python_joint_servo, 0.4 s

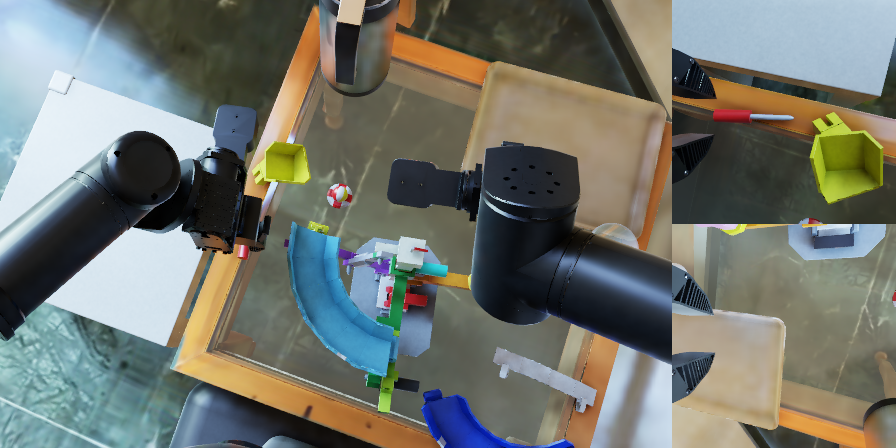R joints -62 -24 105 -93 -3 66 32, 448 -113 188, 31 -8 -95, 94 20 29, 31. L joints -12 27 -32 -75 94 55 60, 293 197 79, -5 -1 -100, 17 -99 0, 30. Camera 172 16 1086, 18 6 -98, 31 -95 0
right.servo_j([-1.086, -0.422, 1.830, -1.625, -0.055, 1.150, 0.550])
right.gripper.move(0.031)
left.servo_j([-0.216, 0.466, -0.566, -1.317, 1.634, 0.957, 1.041])
left.gripper.move(0.030)

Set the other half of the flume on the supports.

right.servo_j([-1.247, -0.409, 2.076, -1.653, -0.301, 1.266, 0.240])
left.gripper.move(0.031)
